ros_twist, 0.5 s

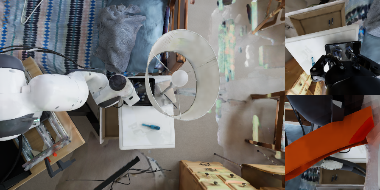R 512 -210 167, 7 -8 -99, 67 75 -2, 55. Camera 501 -345 1230, 6 9 -99, 84 -54 0

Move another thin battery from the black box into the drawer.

twist: {linear: {x: 0.024, y: -0.008, z: -0.071}, angular: {x: -0.02, y: -0.08, z: -0.24}}
gripper: {position: 0.054}
